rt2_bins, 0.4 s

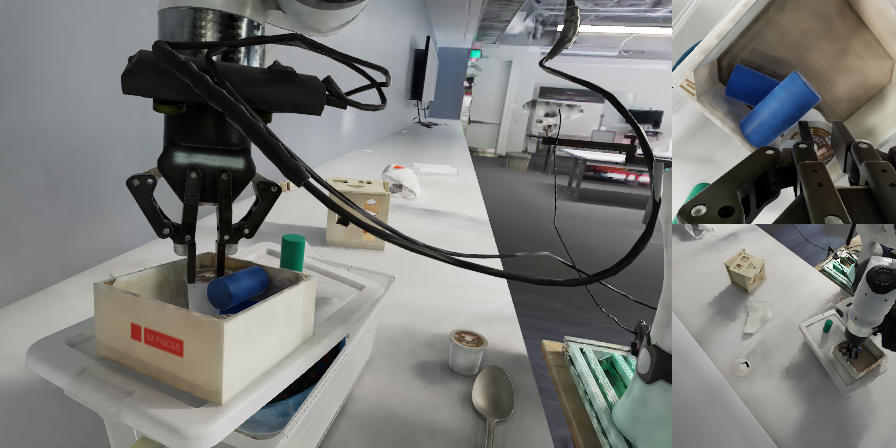R 562 284 176, -3 11 -99, 81 58 4, 22. Camera 354 611 341, 24 -93 -29, -96 -27 7

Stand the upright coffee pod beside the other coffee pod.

0 128 128 128 128 128 128 193
